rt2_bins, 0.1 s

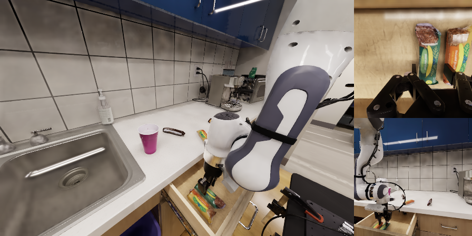R 438 61 81, 2 0 -100, 5 100 0, 55. Camera 313 381 553, 65 -63 -42, -68 -73 3

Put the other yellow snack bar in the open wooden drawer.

0 131 125 139 128 128 127 96
